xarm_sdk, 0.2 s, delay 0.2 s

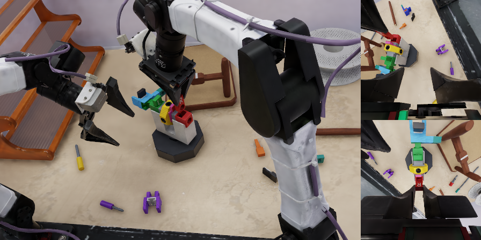R 285 -29 190, 16 29 -94, 87 -49 0, 20. L 224 97 152, -12 -83 -55, -93 29 -23, 77. Camera -250 -196 701, 65 21 -73, 14 -98 -16
right.set_servo_cartesian([284.8, -29.2, 189.5, -179.8, -19.6, 60.3])
right.set_gripper_position(190)
left.set_servo_cartesian([223.7, 96.7, 152.2, -157.1, -53.4, -126.0])
left.set_gripper_position(737)

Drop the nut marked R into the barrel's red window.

right.set_servo_cartesian([282.7, -29.6, 181.1, -180.1, -19.3, 61.9])
right.set_gripper_position(65)
left.set_servo_cartesian([223.8, 96.7, 152.2, -157.3, -53.5, -125.9])
left.set_gripper_position(741)
